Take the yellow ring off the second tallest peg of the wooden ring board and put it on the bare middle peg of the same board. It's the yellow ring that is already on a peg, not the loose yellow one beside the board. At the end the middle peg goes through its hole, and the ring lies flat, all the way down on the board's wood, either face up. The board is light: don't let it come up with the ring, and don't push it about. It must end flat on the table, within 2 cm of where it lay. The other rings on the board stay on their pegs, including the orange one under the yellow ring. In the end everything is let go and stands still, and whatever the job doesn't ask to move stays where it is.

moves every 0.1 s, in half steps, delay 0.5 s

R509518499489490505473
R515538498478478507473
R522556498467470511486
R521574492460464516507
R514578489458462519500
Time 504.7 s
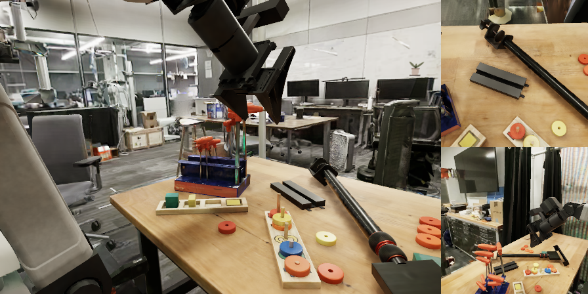C512 R520512366556567549564502423074

R510574486458460519500
R508570486457458518500
R507570484457458518500
R505572482458458519500
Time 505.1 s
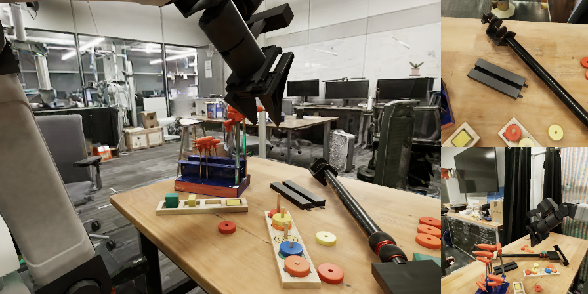C512 R523516367552571547570496429049

R504572481458458519500
R504570481458458519500
R504570481458460519500
R500550481467470516500
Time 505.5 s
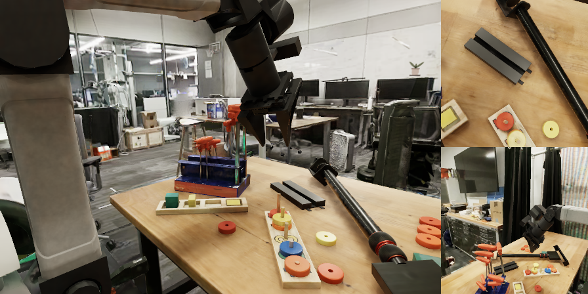C512 R528527367537584539583488446047

R498546482468472513500
R496540482471474511500
R498540485471474511500
R496536486476480510500
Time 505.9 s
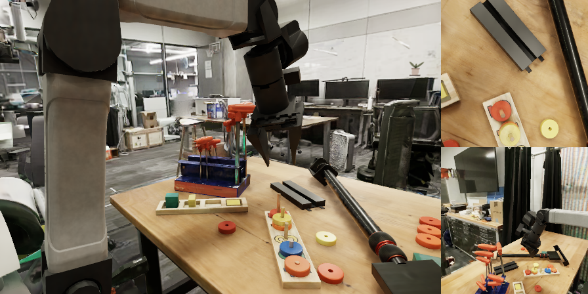C512 R530536367524593529593487465047

R494532487478484509500
R494528487480486510500
R496526490479484508500
R496530490480484510500
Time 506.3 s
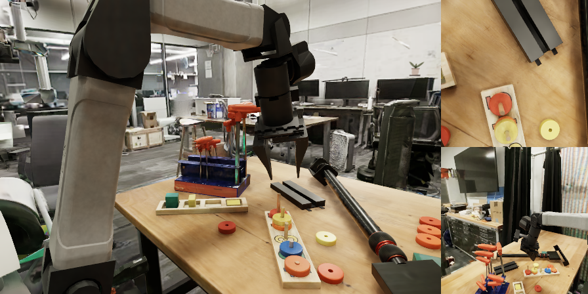C512 R531542366517596521597488478047

R494532490480484510500
R493532488480486510500
R494524490484488508500
R495516492487492506500
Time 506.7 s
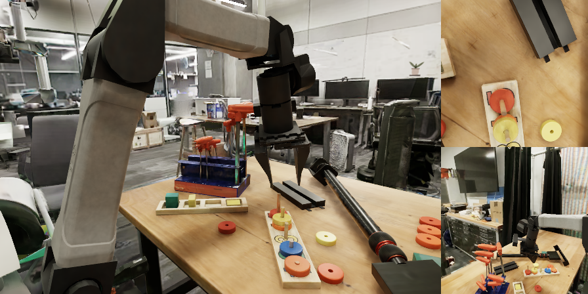C512 R531545365514598515598489485047

R495512492492494505500
R495510492492496505500
R493512493492496505500
R495512492492498505500
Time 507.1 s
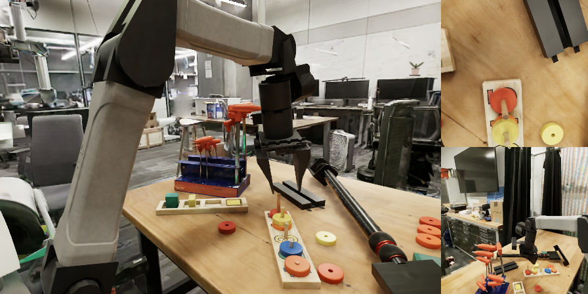C512 R531548365511599510599490491047

R494512494494498506500
R495508496496498505500
hold
hold
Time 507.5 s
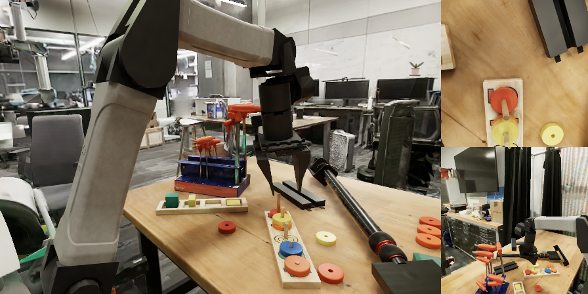C512 R532548365510599508599490493047

hold
hold
hold
R497518499498500504500
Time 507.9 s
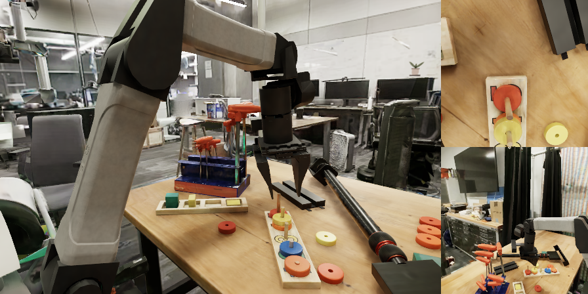C512 R531550364508600506600493494047

R493534500494500509500
R493536500494500509500
R492542498493500511500
R492538495493500511500
R492536495495502510500
R492536495495502510500
R494526494495502508500
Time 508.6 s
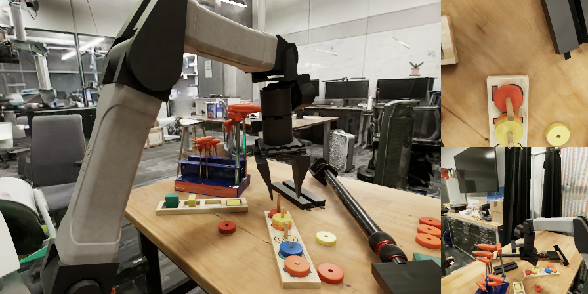C512 R531551364506600504600494495047

R494524494497502507500
R494524494495502508500
R494526494495502508500
R494526494495502508500
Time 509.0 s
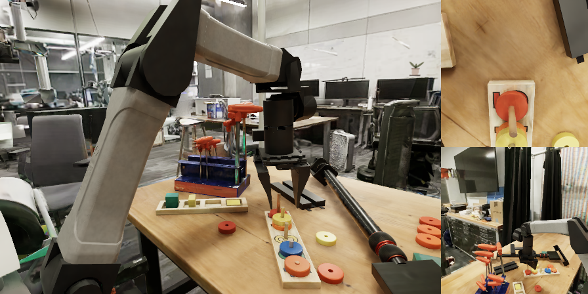C512 R530556364502600501600498495047

R494520494497502507500
R494514494
R494510494
R495510496
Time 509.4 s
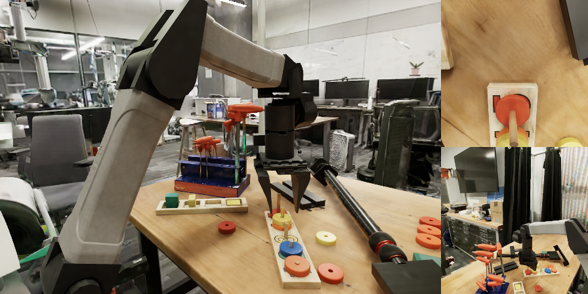C512 R530559364500600499600500495047

R495510496
R494510494
R494510494
R493508497
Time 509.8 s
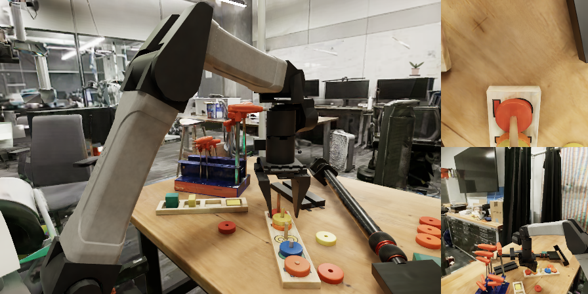C512 R530560364498600498600501495047

R497504499
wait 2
R499504503
R498506501
R500506500
hold
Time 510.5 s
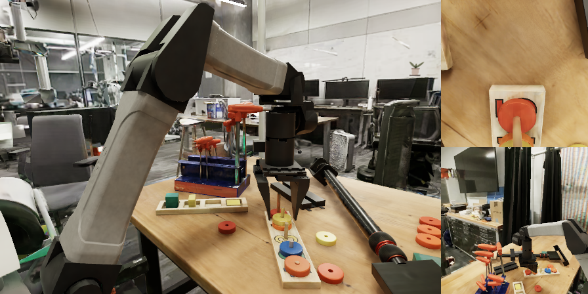C512 R529561364497600497600503495047

R502500503
R502498503
R502498503
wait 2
R501498502502500499460
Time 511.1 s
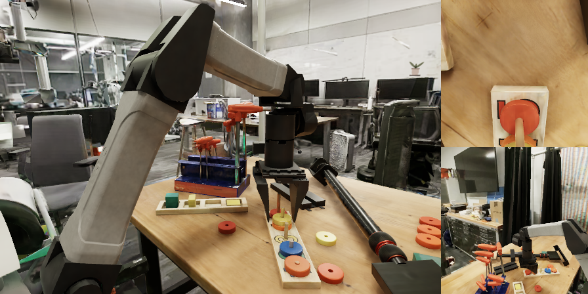C512 R529562363496600497600503495047

R501498502502500499460
R501498502500500500466
R500498500500500500469
R502498499500500500469
R502498499500500500469
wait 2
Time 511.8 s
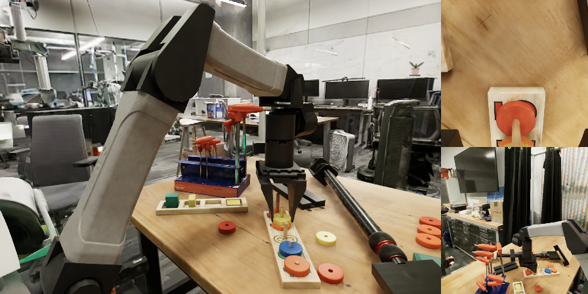C512 R529562364497600497600503495032

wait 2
R500494500
R497488499501500497490
R496478498502500496490
R498470497503500493490
R498460497506500491490
R498448497507500489490
R498440497510500486490
R498438497509500485490
R498440497509500485490
R495444496508500486490
R495452492508500486490
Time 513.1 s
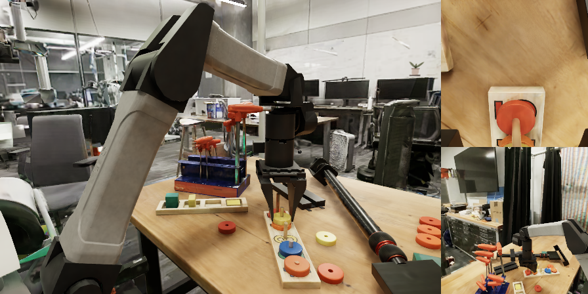C512 R529561364498600498600502495032

R495458489506500487490
R493468474508500483490
R494480461509500480490
R495494454510500478490
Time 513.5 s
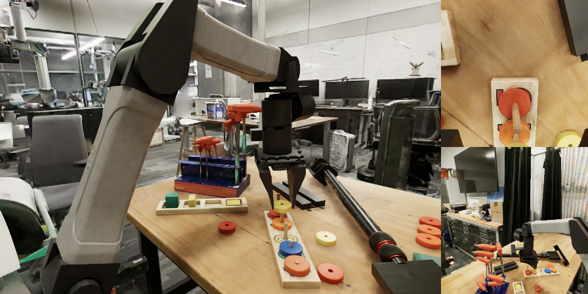C512 R529554364503600503600497495032

R507498458510500475490
R515502467510500475490
R518502477508498476490
R519502486506498480490
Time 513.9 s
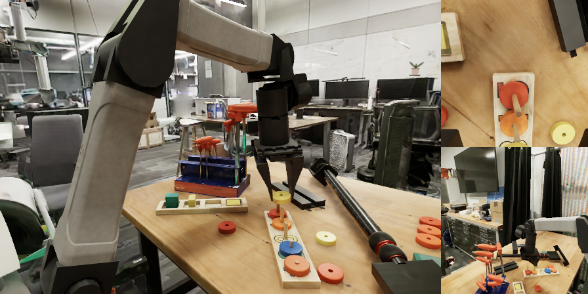C512 R527551362508599507600493495032

R518502491505498482490
R516502492505498485490
R512504490503498486490
R510504489501500487490
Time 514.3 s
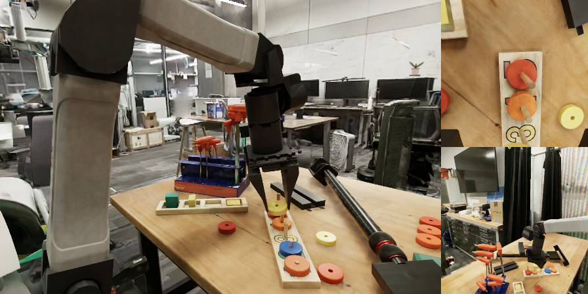C512 R525553355514598510599486493032

R510500489503500489490
R509494492503500489490
R509488492501500490490
R506486491502498492490
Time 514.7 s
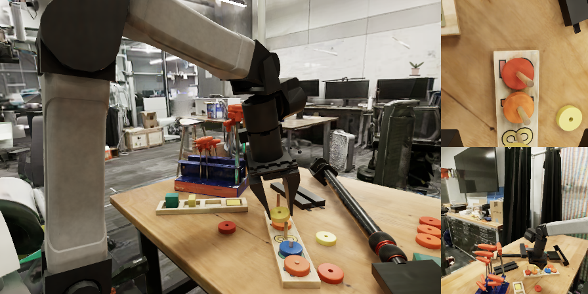C512 R526555355518598512598483493032

R506486491500498493490
R505486490500498493490
R505490492500500493490
R503494493
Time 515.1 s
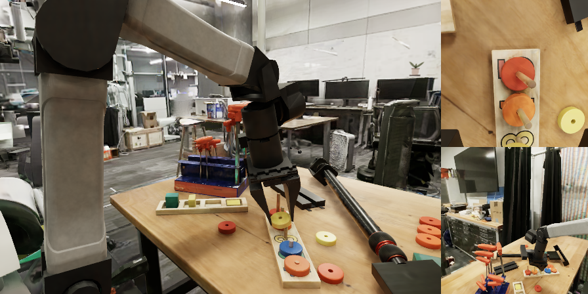C512 R527557354519597513598481493032

hold
hold
hold
hold
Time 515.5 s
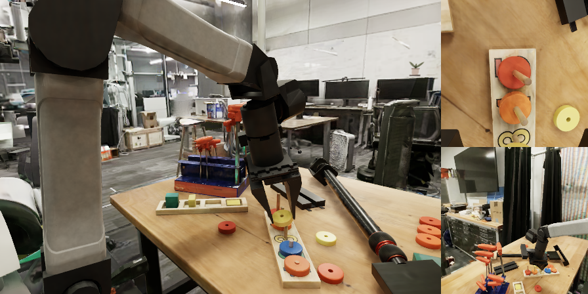C512 R527555354522597513597479493032

hold
R498508501499500503490
R498514501499500506490
R498516501497500507490
